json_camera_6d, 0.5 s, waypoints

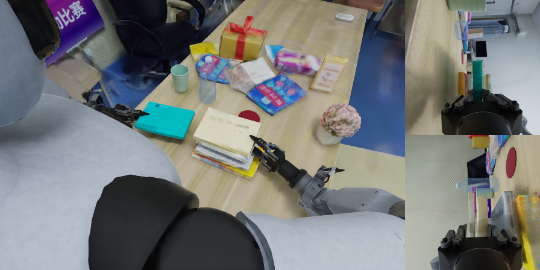R 162 21 747, -67 -60 44, -2 60 80, 43. L -214 -74 864, 100 5 -3, 1 -61 -79, 17. Camera 719, 0 -61 -79
{"right": {"position": [0.162, 0.021, 0.747], "rotation": [0.746, -0.525, 0.410, -0.017, 0.600, 0.800], "gripper": 0.043}, "left": {"position": [-0.214, -0.074, 0.864], "rotation": [0.061, -0.792, 0.607, 0.006, -0.608, -0.794], "gripper": 0.017}}

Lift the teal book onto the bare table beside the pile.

{"right": {"position": [0.165, 0.030, 0.754], "rotation": [0.745, -0.532, 0.401, 0.022, 0.621, 0.784], "gripper": 0.030}, "left": {"position": [-0.219, -0.073, 0.872], "rotation": [0.064, -0.802, 0.594, 0.052, -0.592, -0.804], "gripper": 0.000}}
